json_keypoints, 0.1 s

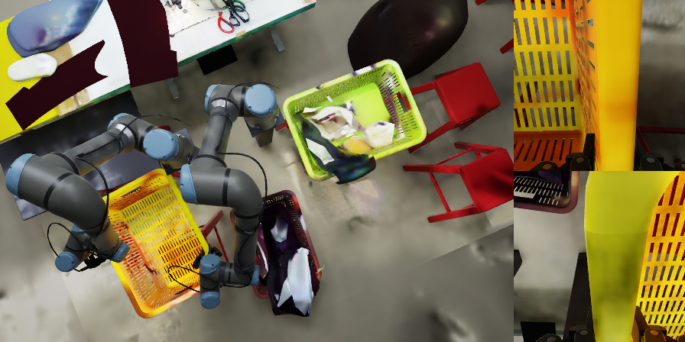R -450 274 657, 47 3 -88, -6 100 0, 30. L -197 690 659, 18 1 -98, -6 100 0, 31. Camera -306 -86 2086, 6 0 -100, -41 -91 -3
{"right": {"points": [-507.1, 270.8, 762.9, -448.6, 249.0, 657.4, -451.9, 299.2, 657.2]}, "left": {"points": [-218.3, 688.1, 777.1, -198.6, 715.0, 659.1, -195.7, 664.6, 658.8]}}

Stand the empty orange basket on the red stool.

{"right": {"points": [-522.3, 266.6, 761.6, -464.8, 259.5, 656.0, -466.2, 279.9, 655.9]}, "left": {"points": [-234.3, 685.0, 774.9, -213.9, 696.9, 656.8, -212.6, 676.9, 656.8]}}
